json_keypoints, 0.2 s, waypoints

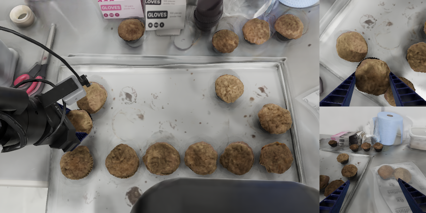R 237 -421 165, 89 35 -29, 36 -93 -4, 103. L 297 221 81, 27 -32 -91, -77 -63 0, 66. Camera 136 27 698, 32 1 -95, 3 -100 0
{"right": {"points": [129.9, -463.6, 199.7, 214.8, -363.7, 167.5, 258.8, -478.9, 162.6]}, "left": {"points": [264.6, 259.5, 190.3, 263.5, 193.5, 81.3, 329.8, 247.7, 81.4]}}

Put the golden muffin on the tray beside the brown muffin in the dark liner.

{"left": {"points": [264.5, 258.8, 177.2, 263.9, 192.8, 68.4, 329.4, 246.3, 68.4]}}
